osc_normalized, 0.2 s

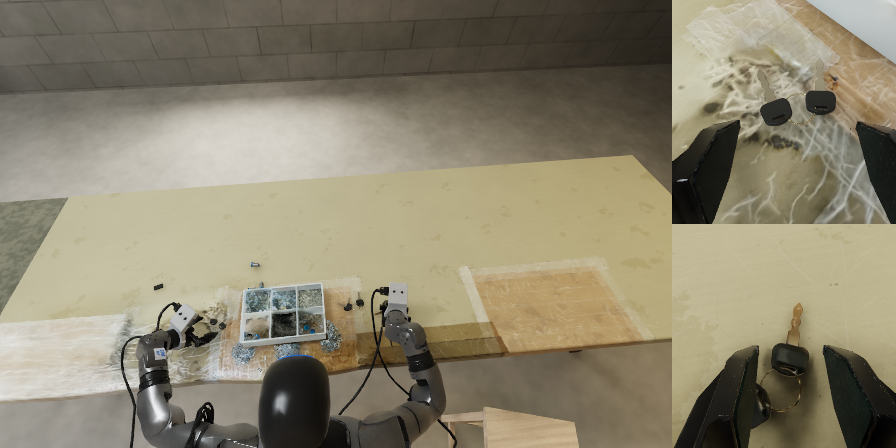R 369 -240 17, 75 -14 -64, -19 -98 0, 35. L 335 298 30, 56 -53 -64, -69 -73 0, 66. Camera -114 -61 963, 65 -2 -76, -7 -100 -3

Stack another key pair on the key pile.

[0.004, -0.001, -0.023, 0.000, 0.000, 0.000, 0.15, 0.000, 0.000, 0.000, 0.000, 0.000, 0.000, -0.63]
